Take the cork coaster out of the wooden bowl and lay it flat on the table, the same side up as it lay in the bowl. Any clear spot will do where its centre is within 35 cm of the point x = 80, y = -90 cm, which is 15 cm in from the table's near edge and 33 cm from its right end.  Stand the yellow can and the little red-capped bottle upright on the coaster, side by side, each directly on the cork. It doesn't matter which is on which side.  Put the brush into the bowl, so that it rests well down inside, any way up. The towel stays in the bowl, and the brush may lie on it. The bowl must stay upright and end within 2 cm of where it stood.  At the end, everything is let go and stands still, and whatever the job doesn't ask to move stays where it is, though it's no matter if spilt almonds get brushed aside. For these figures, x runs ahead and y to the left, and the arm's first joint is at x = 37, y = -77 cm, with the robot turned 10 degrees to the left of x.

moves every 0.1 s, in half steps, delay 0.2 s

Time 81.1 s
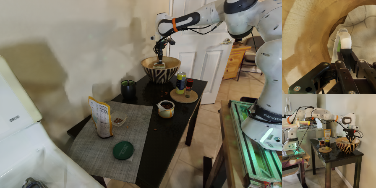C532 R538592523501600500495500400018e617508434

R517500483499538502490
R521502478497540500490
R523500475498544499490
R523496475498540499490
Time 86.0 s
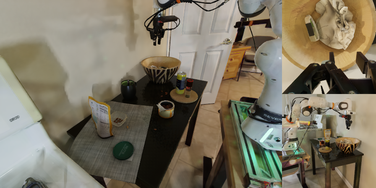C532 R529552508496600503428499431044e619485424

R518500476496504495500
R513498482
R508494489
R505496494
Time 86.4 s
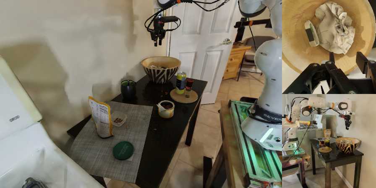C532 R531553506499600501427499432044e620485423

hold
hold
hold
R498500503
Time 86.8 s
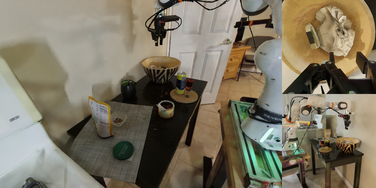C532 R532552504500600501426500432044e621483423

R498500503
R498500503
R498500503
R498500503
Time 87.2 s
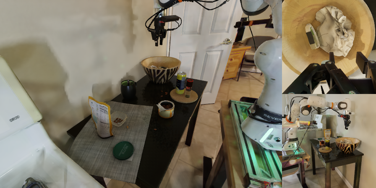C532 R532552504500600501426500432044e621483422

R498500503
R498500503
R498500503
R498500503
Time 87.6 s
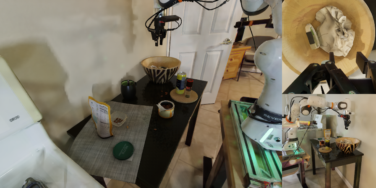C532 R532552504500600501426500432044e621483422

R498500503
R498500503
R498500503
R498500503
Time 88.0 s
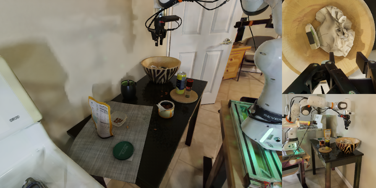C532 R532552504500600501426500432044e621483422

R498500503
R498500503
done
